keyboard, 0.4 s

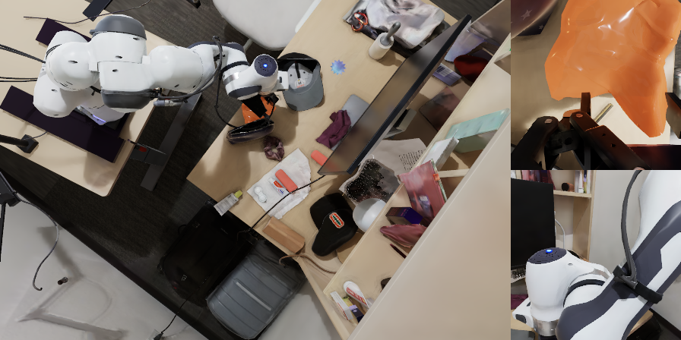R 28 1324 374, 0 100 1, -74 0 67, 66. Camera 1360, 0 100 5, 100 0 0

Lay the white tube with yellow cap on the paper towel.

-
